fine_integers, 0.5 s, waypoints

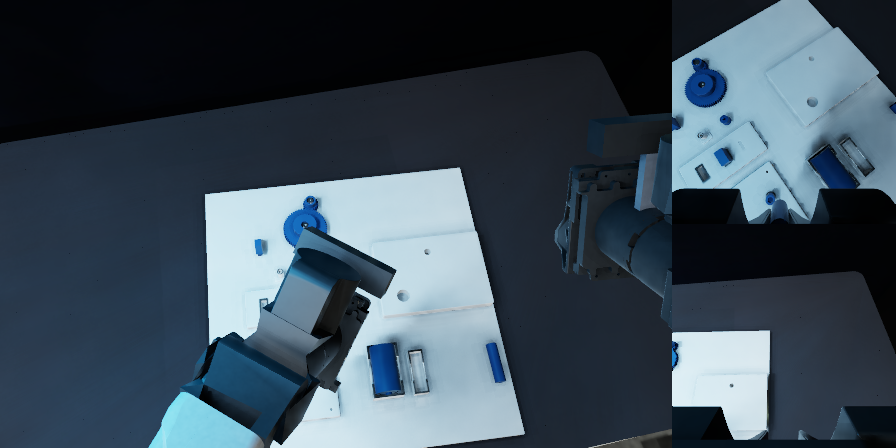R 328 -298 222, 70 -9 -71, -13 -99 0, 26. L 302 -24 112, 40 -37 -84, -68 -74 0, 13. Camera 152 -4 769, 41 -10 -91, -23 -97 0
32751,-29820,22240,28563,-1900,11788,2646,30168,-2406,11155,26368,-10257,7832,1324

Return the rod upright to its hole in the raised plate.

32754,-29821,22254,28570,-1881,11767,2620,36424,-14016,9681,26806,-11659,5681,0
